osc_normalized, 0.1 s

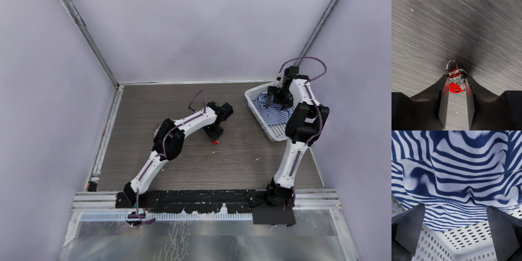R 479 -413 72, 33 -5 -94, -17 -99 0, 80. L 311 -62 19, 14 9 -99, 56 -83 1, 22. Camera -113 15 856, 49 2 -87, 0 -100 -3

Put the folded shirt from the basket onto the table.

[0.000, 0.000, -0.016, 0.000, 0.000, 0.000, -0.81, 0.002, -0.002, 0.000, 0.000, 0.000, 0.000, 1.00]
